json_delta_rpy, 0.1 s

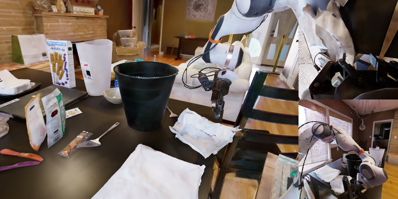R 348 -302 76, -16 69 -71, -13 -72 -68, 66. Camera 156 492 471, 53 -74 -41, -80 -60 4

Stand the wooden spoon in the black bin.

{"arm": {"position": {"x": 15.4, "y": -12.0, "z": 6.0}, "rotation": {"roll": -5.8, "pitch": 0.5, "yaw": -0.6}, "grip": 0.58}}
